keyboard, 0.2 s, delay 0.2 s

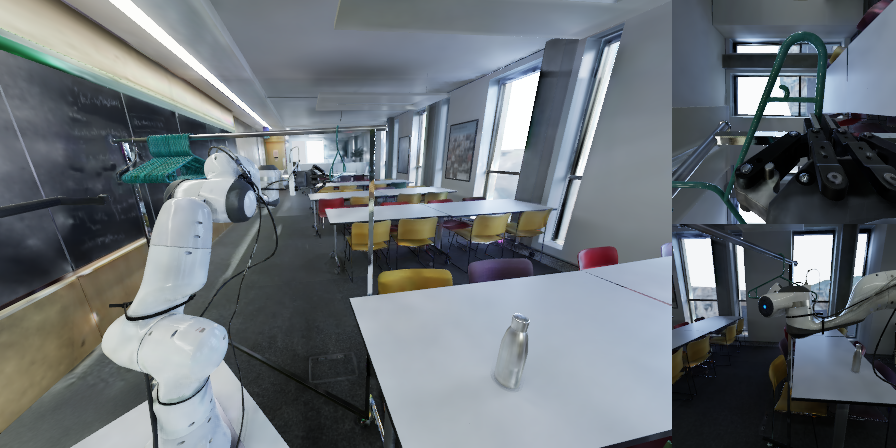R -19 88 1003, 98 -1 -19, 1 100 0, 8. Camera 732, -1 28 96, 100 3 0

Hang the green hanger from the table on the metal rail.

> x8
